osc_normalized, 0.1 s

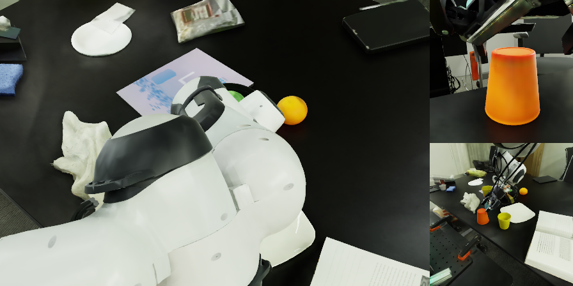R 432 124 90, -70 32 -64, 41 91 0, 84. Camera 103 -364 958, 50 45 -74, 67 -74 0

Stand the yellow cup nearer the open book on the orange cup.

[0.021, -0.056, 0.001, -0.064, -0.107, 0.027, -1.00]
